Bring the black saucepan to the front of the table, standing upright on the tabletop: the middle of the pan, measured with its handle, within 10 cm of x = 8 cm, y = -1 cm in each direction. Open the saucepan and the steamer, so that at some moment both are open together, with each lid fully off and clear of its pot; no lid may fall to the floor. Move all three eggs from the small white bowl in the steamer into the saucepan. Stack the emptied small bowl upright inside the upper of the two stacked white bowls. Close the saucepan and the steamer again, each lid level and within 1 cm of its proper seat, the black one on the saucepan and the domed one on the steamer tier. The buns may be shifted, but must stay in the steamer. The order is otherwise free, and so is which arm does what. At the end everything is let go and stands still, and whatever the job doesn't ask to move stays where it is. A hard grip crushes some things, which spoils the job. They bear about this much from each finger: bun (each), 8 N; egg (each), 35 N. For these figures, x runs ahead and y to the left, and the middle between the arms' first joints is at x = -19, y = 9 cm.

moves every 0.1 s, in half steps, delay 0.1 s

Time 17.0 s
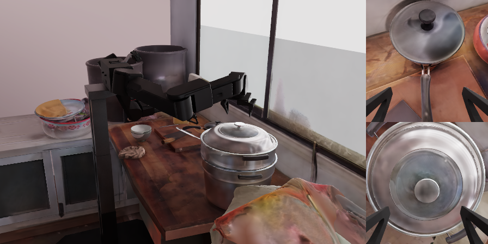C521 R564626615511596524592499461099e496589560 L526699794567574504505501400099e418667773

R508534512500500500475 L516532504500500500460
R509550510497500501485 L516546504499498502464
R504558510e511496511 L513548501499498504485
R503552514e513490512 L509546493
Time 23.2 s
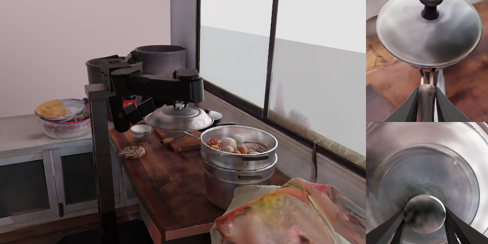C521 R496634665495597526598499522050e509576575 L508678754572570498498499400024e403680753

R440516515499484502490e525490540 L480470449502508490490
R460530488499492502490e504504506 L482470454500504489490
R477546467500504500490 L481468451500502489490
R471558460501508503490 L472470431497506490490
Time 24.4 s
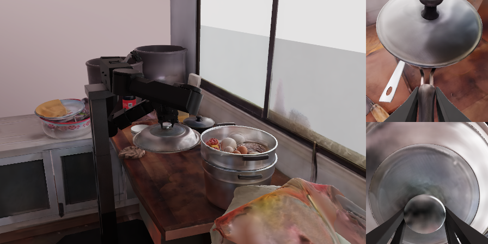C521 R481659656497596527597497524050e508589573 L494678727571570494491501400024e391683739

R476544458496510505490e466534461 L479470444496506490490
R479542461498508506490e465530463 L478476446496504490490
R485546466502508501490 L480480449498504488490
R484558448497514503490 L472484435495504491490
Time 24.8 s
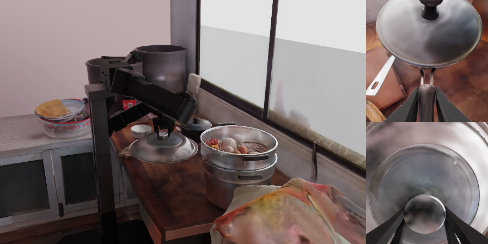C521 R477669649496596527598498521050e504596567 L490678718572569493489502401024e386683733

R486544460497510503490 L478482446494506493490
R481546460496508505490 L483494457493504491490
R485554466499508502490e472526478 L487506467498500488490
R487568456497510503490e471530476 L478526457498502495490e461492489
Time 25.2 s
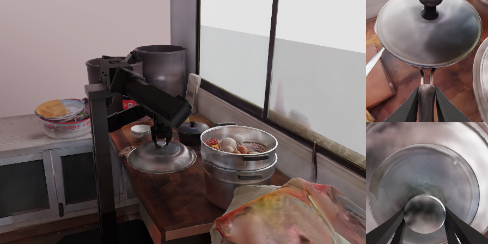C521 R474679643497596527599498517050e500599563 L486680709573567491487502401024e381683727

R487550463496508505490 L481524460e472494495
R498546473496506499490 L488530471
R501556481499506497490 L494532487500500494490
R486574471496504505490 L490548487
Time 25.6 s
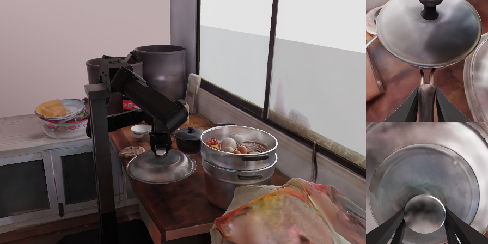C521 R474690638500596527599497513050e497605562 L483688703574567490486500401024e375681725

R482554480498500506490e494532500 L487536484
R491550490e494536504 L487536484
R501552498 L494530487498502495490
R501556496 L497530490
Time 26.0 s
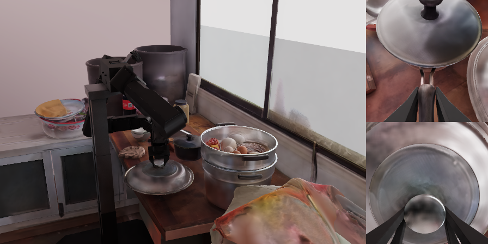C521 R471702634497597526599500512050e496610562 L481698701573568490486500401024e371680724

R501546498 L494526489
R495534496 L493516491
R491528494 L497508492
R493522497 L499502493
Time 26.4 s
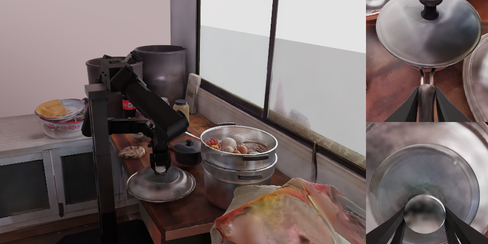C521 R473710633498597526599499512050e498616565 L480705699572568489486500401024e370680724

R494518500 L500498496500500494490
R494516500 L500496496500500494490
R491514501 L500496494
R493514501 L500496494
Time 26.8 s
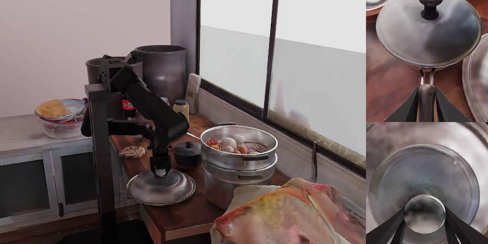C521 R473714633498597526599499512050e498618566 L480708699572568490486501401024e369680724

R493514501e492514499 L500494494498500495490
R493510501e493512497 L502490494498500495490
R495504502 L501488496498500495490
R496502500 L504484495499500493490
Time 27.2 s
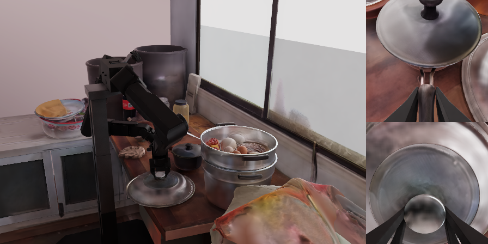C521 R473716633498597526599499512050e498620566 L479710698572569490486501401024e369680724

R496500500 L503480497499500493490
R496500500 L501482496498500495490
R496500500 L502480494498500495490
R496500500 L503480497498500495490
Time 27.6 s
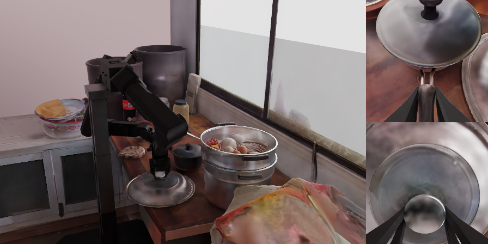C521 R473716633498597526599499512050e498620566 L479711698572568490486501401024e369680724

L505482498
L504488501
L502494501
hold
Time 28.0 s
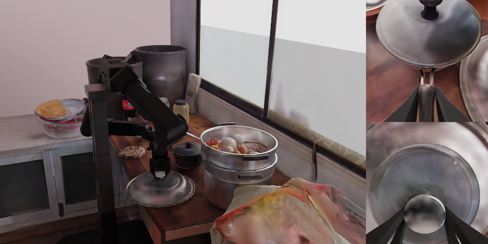C521 R473716633498597526599499512050e498620566 L479708698574567490486500401024e369679724

hold
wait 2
R498500499500500500525 L500514500
R498500499500500500525 L500526500501500503490
R498500499500500500523 L497540501501500509490
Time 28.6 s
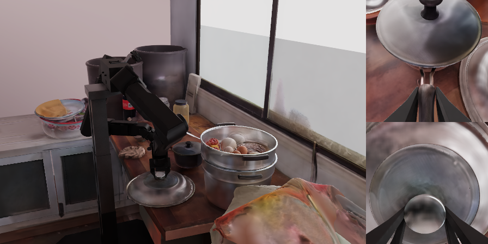C521 R472716633498597526599499512059e498620566 L480708698575566490486500401024e369679724

R504500501498502499506 L497548501502500512490
R506470500 L503530503
R504440501 L507512505
R516418502 L507510505
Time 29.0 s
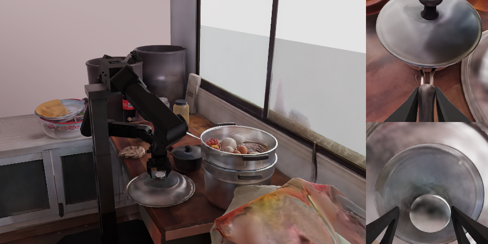C521 R470714633496597525599501513072e497619565 L479713698572569490485500401024e369679724

R533414492500506496500 L507510505
R539418490500508494500 L507510505
R527440496501506496500 L507510505
R536446491500508496500 L504510501499500502537
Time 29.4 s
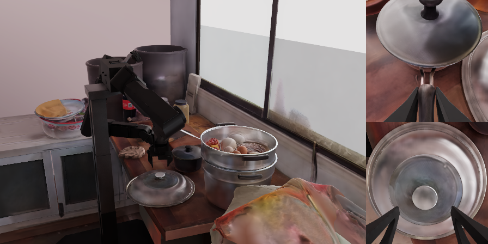C521 R473700634496596526599501511072e495609560 L479713698572568490485501401024e369680724

R548442489497510497500 L501508498499500502537
R562430486497512492500 L496510499499500502532
R550448488499510493500 L490514498500500504512
R545450490500508496500 L489514500
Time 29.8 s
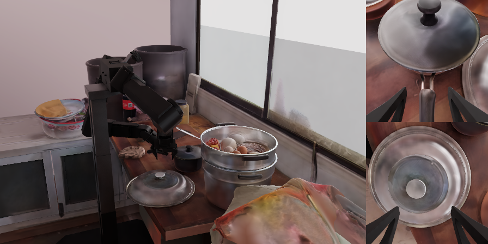C521 R480690633497597525600501507072e491600556 L481712698574567490485501401058e371680724

R549444485497510497500 L492510499e498500510
R568432486497514490500 L494506500e500500511
R550452488499510493500 L494506498
R556438488499510493500 L496476500
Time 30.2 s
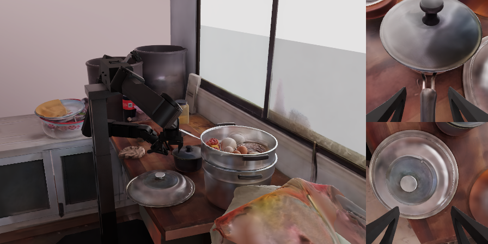C521 R487680632498597524600502502072e487593553 L481712698574567491487501401059e371680724

R570416481496516499500 L497448503
R604396477498520488500 L522410500502508501500
R605398475496520488500 L542392497503514503500
R593420472497520490500 L569408500503516499500
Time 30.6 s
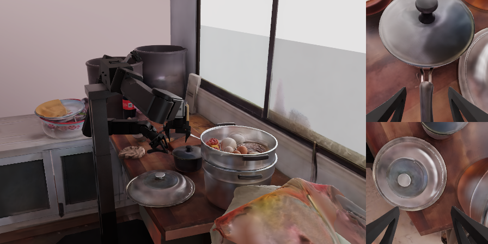C521 R497664630497597523600504497072e481587550 L479706698566574489482501402059e373681725

R585438471499518491500 L574438497503516499500
R576452461498520495500 L563470493503518508500
R559464470498516495500 L543484494501512507500
R560474464500518496500 L546486497502512505500
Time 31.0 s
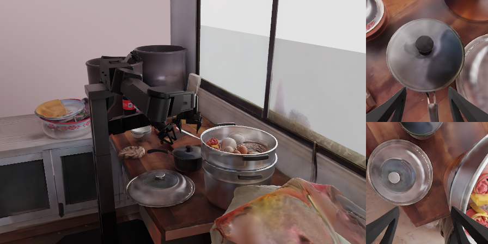C521 R510653627501598522599501489072e478585548 L491695698562577483470503405059e390684730

R565478457501518498500 L547488491502516512500e583500529
R582476446500522496500 L564484497504516510500e604496537
R563480454500520496500 L551482497505512504500
R560488453500520496500 L531494497504510506500
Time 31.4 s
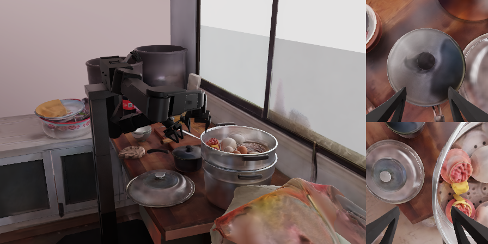C521 R520650622503597522598501482072e477585548 L500693697554581478460502408059e405684735

R562494447501518498500 L522500489501510509500
R575496437501522496500 L532494491501510507500
R560494453501518496500 L530486495501506503500e550488526
R557496454499516497500 L517492496e531490525
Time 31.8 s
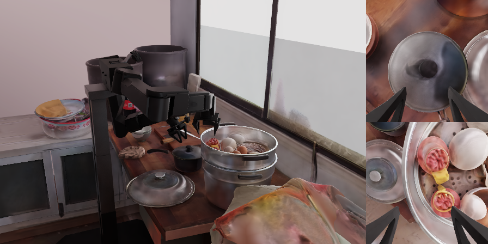C521 R530650614505597522597501474072e477585548 L504692696548584475454500411059e413683738

R562496452500516496500
R576498444501520496500 L499506504
R558496463501514496500
R558498463501516496500 Le508494523
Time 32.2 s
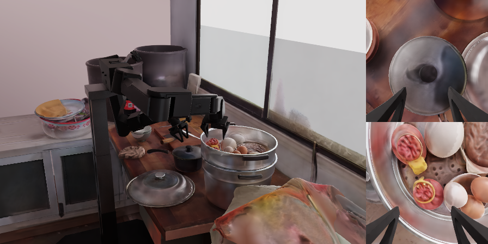C521 R540651605507597522594501466072e478585549 L505692695548584475453501412059e416682740

R556496462501514496500 Le511492526
R559498459501514498500e517516507 L501500507
R553496465501512498500e513516505
R535506471500512500500
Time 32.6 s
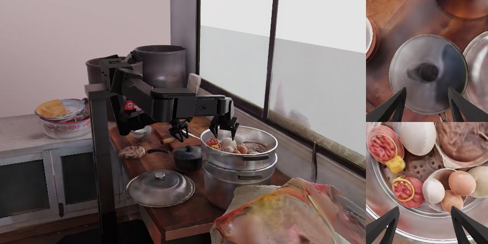C521 R549651600510597523592500460072e481586550 L505692696547585476453501412059e417681743

R529502475498510499500
R526496478499508497500 Le508494518
R526496483501506498500 Le509492521
R521496485 L500500504
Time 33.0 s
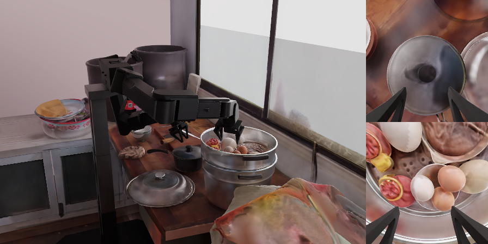C521 R553652596510597522590501456072e483588551 L504692695547585475453500412059e418681744

R521496485501506498500 L501498503
R520494487501506498500 L500498500
R521494485499506497500
R519494490 Le509492521
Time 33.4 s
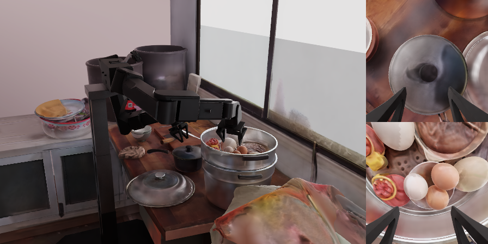C521 R555653594510597522589501454072e484588551 L505692696547585476453501412059e419680746

R514492493 Le509492521
R511492494 L500500504
R510492496
R510492496
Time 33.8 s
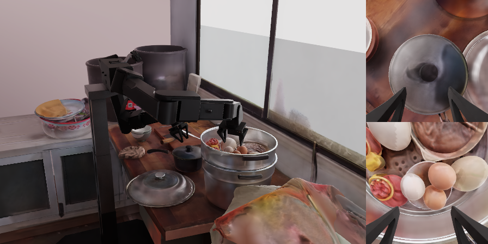C521 R556653594510597522588501453072e485589552 L505692696547585476453501412059e419679748

R509492495
R506492496
R503496497
hold
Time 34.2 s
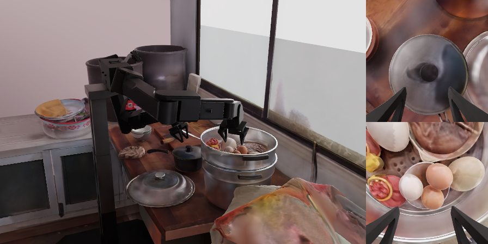C521 R557652593511597522588500453072e485589552 L505692696547585476453501412059e420679748

hold
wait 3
R509504506500510500491 L514506491
R517508511497520501491 L528512483
R523516524497526503493 L534534479
